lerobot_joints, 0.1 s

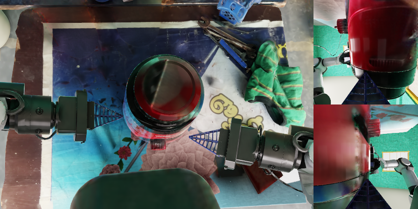R joints 23 -44 -13 -114 -125 72 -3, 221 -174 177, 29 91 -29, -95 30 1, 0. L joints -22 48 -28 -104 120 58 -9, 289 1 175, -6 -95 -30, 100 -6 -1, 0. Camera 148 -13 977, 20 -10 -98, -10 -99 8
{"right_j1.pos": 23.5, "right_j2.pos": -44.3, "right_j3.pos": -12.5, "right_j4.pos": -114.1, "right_j5.pos": -125.3, "right_j6.pos": 72.1, "right_j7.pos": -2.8, "right_grip.pos": 0, "left_j1.pos": -22.0, "left_j2.pos": 48.5, "left_j3.pos": -28.0, "left_j4.pos": -104.0, "left_j5.pos": 120.2, "left_j6.pos": 58.3, "left_j7.pos": -8.9, "left_grip.pos": 0}

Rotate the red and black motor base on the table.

{"right_j1.pos": 22.5, "right_j2.pos": -45.9, "right_j3.pos": -12.1, "right_j4.pos": -116.6, "right_j5.pos": -123.5, "right_j6.pos": 69.8, "right_j7.pos": 0.3, "right_grip.pos": 0, "left_j1.pos": -24.3, "left_j2.pos": 49.5, "left_j3.pos": -29.0, "left_j4.pos": -105.2, "left_j5.pos": 118.4, "left_j6.pos": 57.0, "left_j7.pos": -12.4, "left_grip.pos": 0}
